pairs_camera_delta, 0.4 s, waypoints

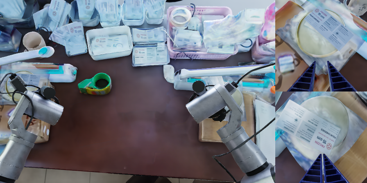R 294 69 978, 34 7 94, 64 71 -29, 5. L -419 31 990, -47 -10 88, 73 -61 31, 30. Camera 1028, 0 -35 -94

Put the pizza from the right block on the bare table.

R: position x=+0 y=+0 z=+0 rotation rx=+0.3 ry=-0.1 rz=-0.5 grip=-5 | L: position x=+0 y=-2 z=-12 rotation rx=-0.6 ry=+0.0 rz=-0.2
